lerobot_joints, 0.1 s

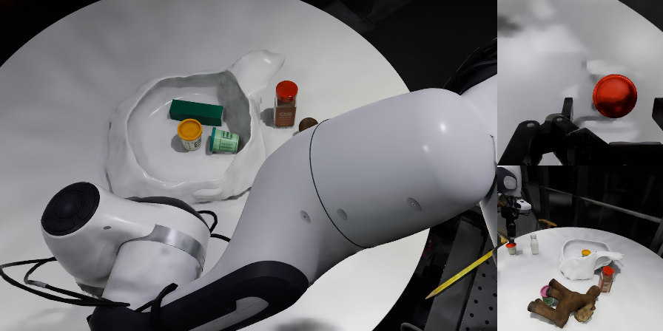R joints 34 48 -7 -87 15 128 49, 575 352 89, -17 6 -98, 50 87 -3, 76. Camera 349 443 929, 25 -43 -87, -87 -49 0
{"j1.pos": 34.3, "j2.pos": 47.7, "j3.pos": -6.6, "j4.pos": -87.4, "j5.pos": 14.9, "j6.pos": 128.0, "j7.pos": 49.4, "grip.pos": 91}

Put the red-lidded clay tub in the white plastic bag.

{"j1.pos": 33.9, "j2.pos": 53.4, "j3.pos": -5.5, "j4.pos": -83.6, "j5.pos": 15.8, "j6.pos": 131.5, "j7.pos": 48.9, "grip.pos": 90}
